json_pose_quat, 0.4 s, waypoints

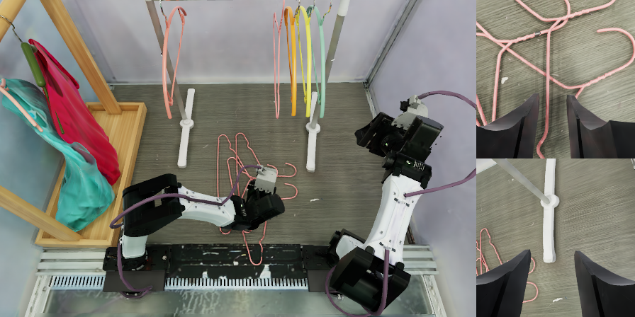R 291 -377 258, 88 2 -47, -16 -93 -34, 49. L 195 -90 37, 76 -29 -58, -34 -94 3, 30. Camera -169 -21 941, 49 1 -87, 0 -100 -1
{"right": {"position": [0.291, -0.377, 0.258], "rotation": [0.109, -0.841, 0.159, -0.505], "gripper": 0.049}, "left": {"position": [0.195, -0.090, 0.037], "rotation": [0.092, 0.877, -0.145, 0.449], "gripper": 0.030}}

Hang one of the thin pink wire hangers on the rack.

{"right": {"rotation": [0.110, -0.842, 0.157, -0.505], "gripper": 0.050}, "left": {"position": [0.194, -0.083, 0.019], "rotation": [0.087, 0.880, -0.150, 0.442]}}
